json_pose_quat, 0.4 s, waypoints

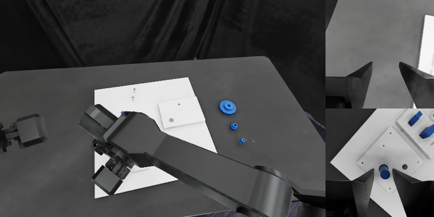R 316 81 50, 15 17 -97, 72 -69 0, 34. L 378 330 137, 42 9 -90, 21 -98 0, 50. Camera 171 22 537, 51 -12 -85, -18 -98 4
{"right": {"position": [0.316, 0.081, 0.050], "rotation": [0.046, -0.914, -0.388, -0.104], "gripper": 0.034}, "left": {"position": [0.378, 0.330, 0.137], "rotation": [0.024, -0.970, -0.101, -0.218], "gripper": 0.050}}

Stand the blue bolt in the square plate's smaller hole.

{"right": {"position": [0.323, 0.068, 0.084], "rotation": [0.044, -0.914, -0.389, -0.103]}, "left": {"rotation": [0.023, -0.971, -0.102, -0.217]}}
